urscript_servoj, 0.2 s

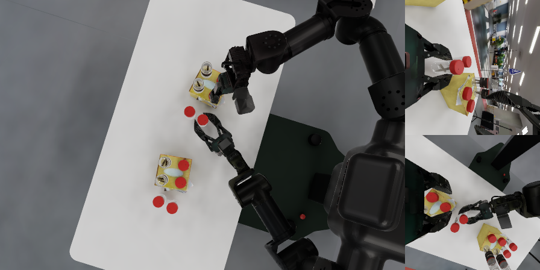R joints -50 -58 55 -113 11 15 81, 426 -182 161, 2 28 -96, 85 50 16, 57. L joints -8 9 -42 -89 10 14 7, 493 -106 50, 78 -53 -33, -56 -83 0, 39. Camera 441 39 1372, 2 -6 -100, -95 -31 0
servoj([-0.8641, -1.0061, 0.9604, -1.9754, 0.1835, 0.2615, 1.4064]) # right
rq_move(103) # right
servoj([-0.1369, 0.1489, -0.7280, -1.5549, 0.1812, 0.2449, 0.1266]) # left
rq_move(151) # left

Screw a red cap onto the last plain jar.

servoj([-0.9286, -0.9940, 1.0070, -1.8853, 0.2670, 0.1795, 1.4883]) # right
rq_move(107) # right
servoj([-0.1447, 0.1530, -0.7379, -1.5446, 0.1842, 0.2382, 0.1312]) # left
rq_move(183) # left
